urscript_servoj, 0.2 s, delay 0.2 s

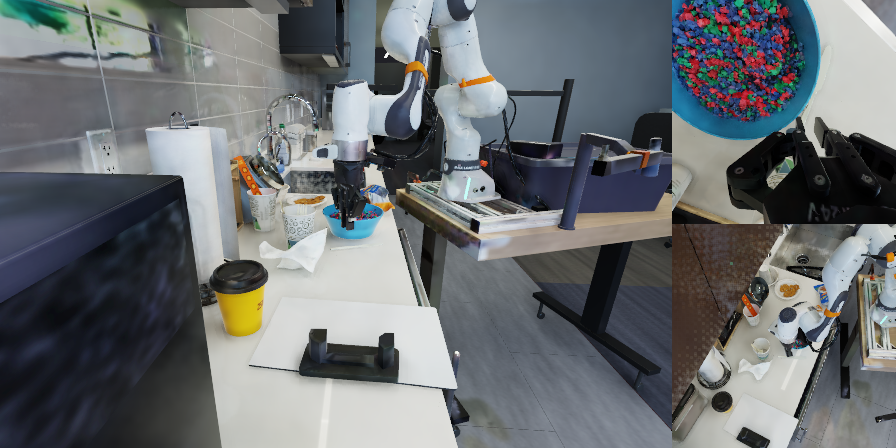R joints 20 25 9 -123 -8 148 18, 498 280 64, 0 0 -100, -27 96 0, 21. Camera 750 1113 380, -24 -91 -34, -97 25 1
servoj([0.3462, 0.4387, 0.1588, -2.1420, -0.1467, 2.5892, 0.3214])
rq_move(193)

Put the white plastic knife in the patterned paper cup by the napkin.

servoj([0.3320, 0.5606, 0.1672, -1.9523, -0.1115, 2.4372, 0.3129])
